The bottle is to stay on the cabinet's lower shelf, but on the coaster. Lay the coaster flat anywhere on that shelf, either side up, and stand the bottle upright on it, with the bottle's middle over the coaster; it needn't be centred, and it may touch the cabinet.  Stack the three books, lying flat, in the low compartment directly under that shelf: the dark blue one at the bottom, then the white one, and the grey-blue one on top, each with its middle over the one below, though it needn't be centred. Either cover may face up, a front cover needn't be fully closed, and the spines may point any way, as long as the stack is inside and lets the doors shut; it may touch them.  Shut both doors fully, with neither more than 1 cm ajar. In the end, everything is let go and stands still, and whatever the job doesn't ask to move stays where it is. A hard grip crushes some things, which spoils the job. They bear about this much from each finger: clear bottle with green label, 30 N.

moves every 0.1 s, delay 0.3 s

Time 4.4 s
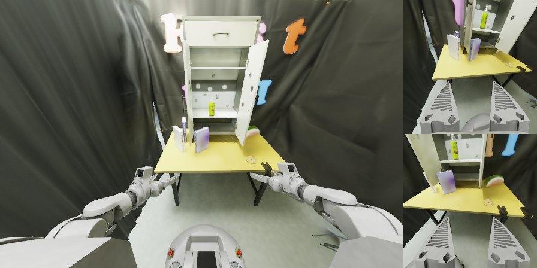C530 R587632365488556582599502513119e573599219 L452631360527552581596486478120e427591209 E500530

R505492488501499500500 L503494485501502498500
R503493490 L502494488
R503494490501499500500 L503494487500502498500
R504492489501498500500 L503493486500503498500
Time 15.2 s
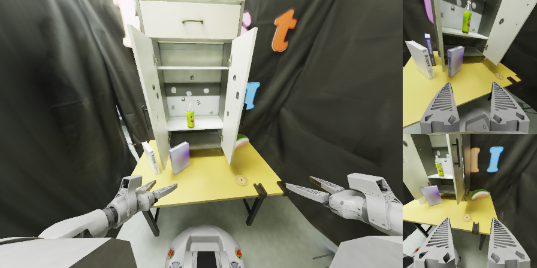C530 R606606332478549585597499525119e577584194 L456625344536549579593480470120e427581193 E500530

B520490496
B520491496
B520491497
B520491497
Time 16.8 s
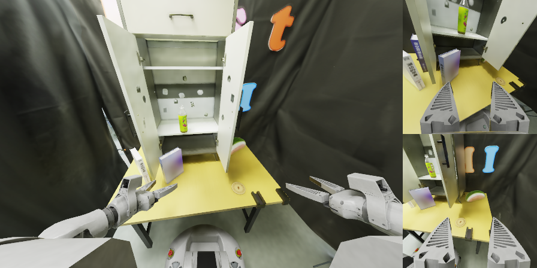C530 R599606330478549585597499525119e570583192 L450624343537549579593480470120e420580192 E500530

B520490497
B520491497
B520491497
B520491497
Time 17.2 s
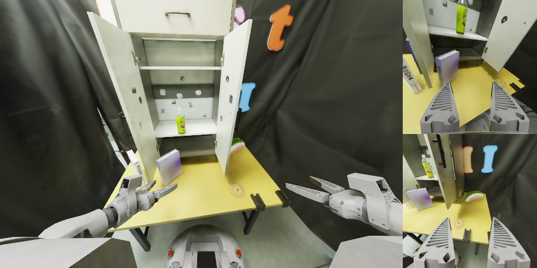C530 R605607331478549584597499526119e578584193 L456625342536549579593480471120e428581191 E500530

B520490497
B520490496
B520490496
B520490497
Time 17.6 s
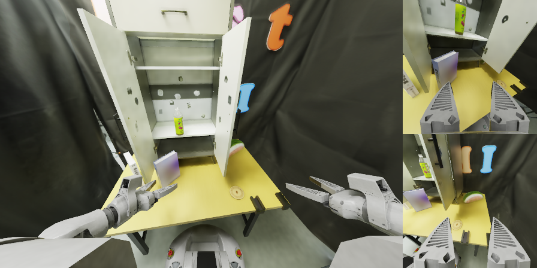C531 R606606330478549584597499525119e578584192 L457625342536549579593480470120e428581191 E500530

B520491497
B520491497
B521491497
B521490496
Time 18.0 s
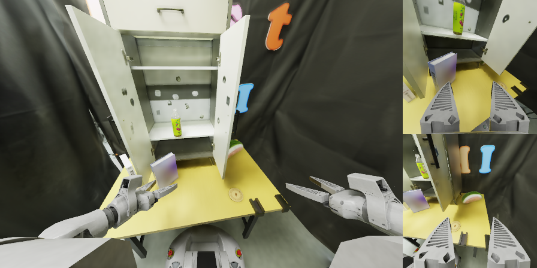C531 R606614328479549585597499525119e577591190 L456632341537549579593480469120e427588190 E500530

B521490496
B520490497
B520490497
B515492498
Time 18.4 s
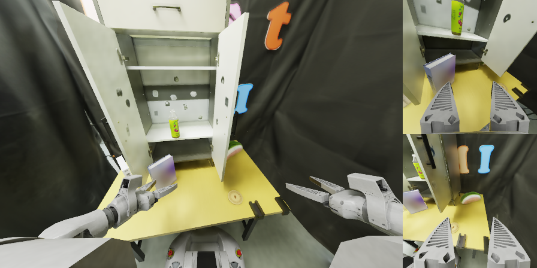C530 R600607329479549585597499525119e570584192 L450625343537549579593480469120e420581192 E500530

B511494499
B507496499
hold
hold
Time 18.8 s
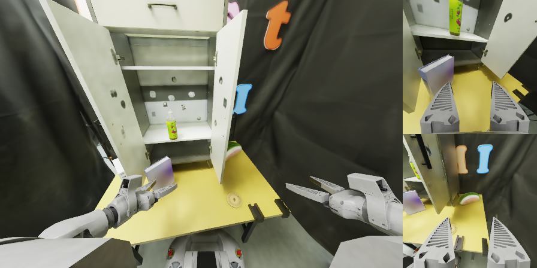C531 R606607329479549585597499525119e577585191 L457625342537549579593480469120e427581191 E500530

hold
hold
hold
L515503498499502502500
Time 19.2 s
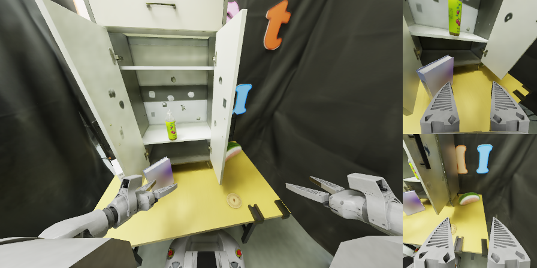C530 R608608331478549584597499526119e580586192 L458626342536549579593480470120e430582191 E500530

L529507497498503504500
L529506497498503505500
L528508496497502506500
L531509496497502507500
L527507498498502506500
L526508501499502507500
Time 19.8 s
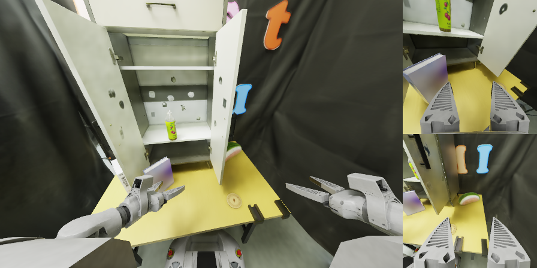C530 R605605328478549585597499525119e577583190 L466626339536553576593483467120e425581192 E500530

L529511502499503508500
L526509503499503507500
L524511505500504508500
L527514506500505509500
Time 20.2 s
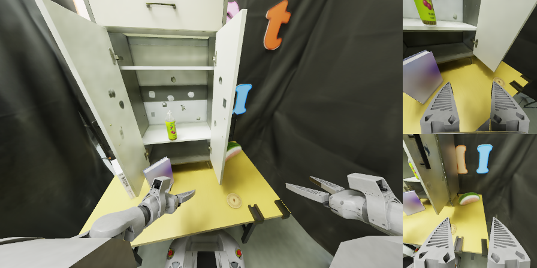C530 R605605328478549585597499525119e577583190 L479631338534559573593491465120e424585198 E500530

L523513506501504508500
L522513508502505507500
L526516508502506507500
L523513508502506507500
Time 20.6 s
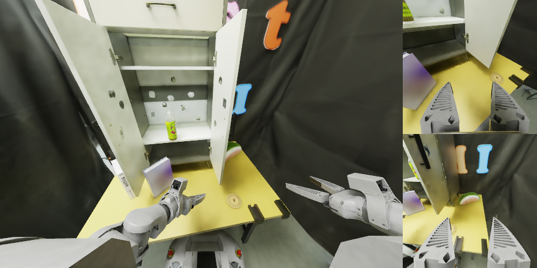C530 R605605328478549585597499525119e577583190 L491636338532563571591500459120e423592209 E500530

L523514509501506506500
L525517509501507507500
L522515509502507506500
L521515509503507505500
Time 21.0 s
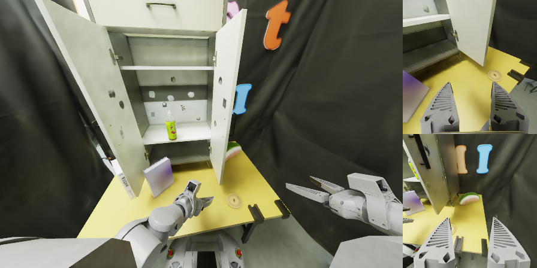C530 R605605328478549585597499525119e577583190 L503643340533565569586509451120e424596221 E500530

L526516509503508504500
L523514508502507504500
L523514507503506502500
L527517506504507499500
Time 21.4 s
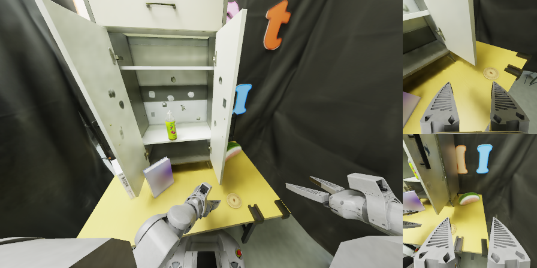C530 R605605328478549585597499525119e577583190 L512650342535566566581515443120e425599230 E500530

L525517504503506498500
L525518502503505496500
L530519500503505492500
L527518498503504492500
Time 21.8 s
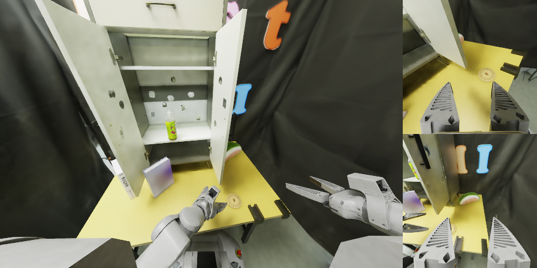C530 R605605328478549585597499525119e577583190 L522657344540564565575518436120e425600236 E500530

L526519499502502491500
L528519500500501489500
L525517501500501489500
L515508503501501494500
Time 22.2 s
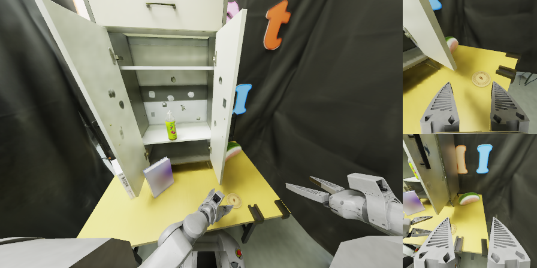C530 R605605328478549585597499525119e577583190 L533664344550557566573514433120e426600236 E500530

L511507505501500496500
L513507506500500496500
L513507505499500496500
L511504505500500497500
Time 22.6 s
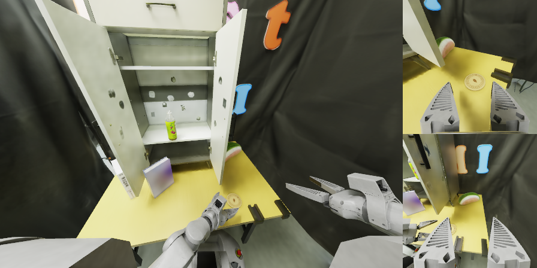C530 R605605328478549585597499525119e577583190 L540671344556551565573506432120e429601237 E500530

L510504503500500497500
L509503503
L507502503
L507501502500501498500
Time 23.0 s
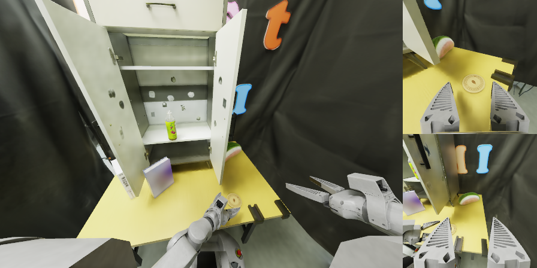C530 R605605328478549585597499525119e577583190 L544674346558549565574503433120e432602239 E500530

L507501502
L507501502500500498500
L507500502
L505499501
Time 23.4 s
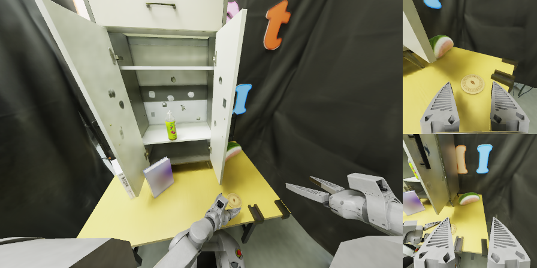C530 R605605328478549585597499525119e577583190 L545676347559548565574501432120e433602241 E500530

L503498501
L503498501
L503498501
L502498500
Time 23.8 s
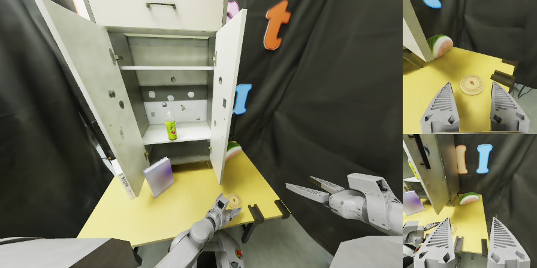C530 R605605328478549585597499525119e577583190 L547677347559547565574501432120e434603242 E500530

hold
hold
L501501501
L502502503
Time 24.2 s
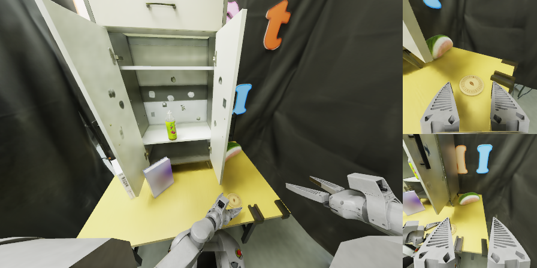C530 R605605328478549585597499525119e577583190 L547677347560547565574500432120e435603242 E500530

L503503503
L504503503
L503504503
L503504504
L503503504500501499500
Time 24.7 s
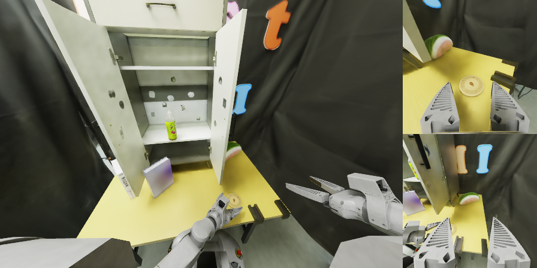C530 R605605328478549585597499525119e577583190 L548677348560547565574500432120e435603243 E500530

L503503504
L501502503
L502502502
L502504502
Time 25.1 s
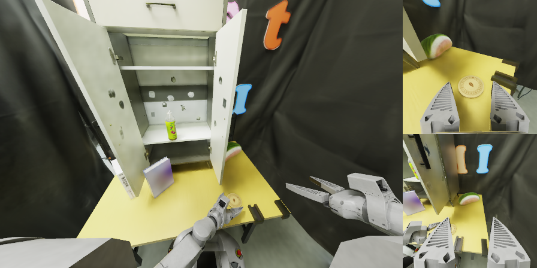C530 R605605328478549585597499525119e577583190 L550679349560547565573500432120e437603245 E500530

L503504503
L504504503
L504504503
L503504503
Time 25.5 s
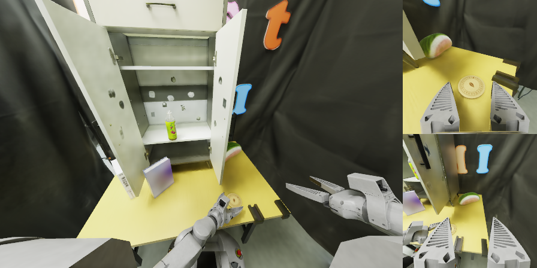C530 R605605328478549585597499525119e577583190 L550680350560547565573499432120e438603246 E500530

L503503502
L502503502
L502504502
L502505502
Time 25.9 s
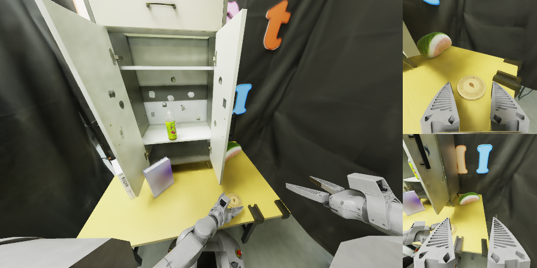C530 R605605328478549585597499525119e577583190 L552682351561547565573499432120e440603248 E500530

L502505502
L502505502
L501505502
L501505501
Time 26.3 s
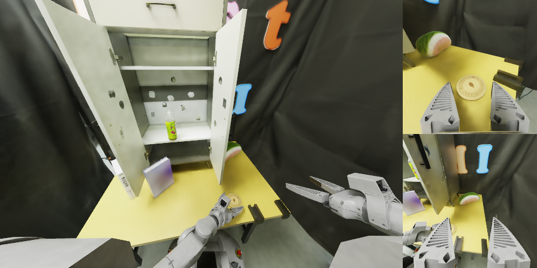C530 R605605328478549585597499525119e577583190 L552684352561547564573499432120e441603249 E500530

L501504501
L501503500
L500504500
L500505500
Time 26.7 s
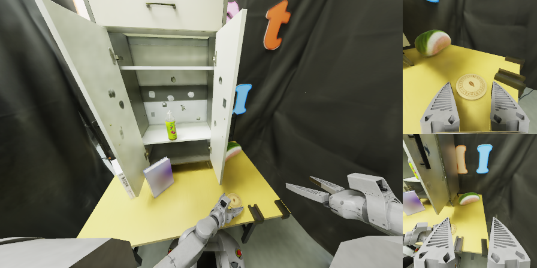C530 R605605328478549585597499525119e577583190 L553686352561547564573499432120e442603251 E500530

L500505501
L500505501
L499507500
L500500500500500500500
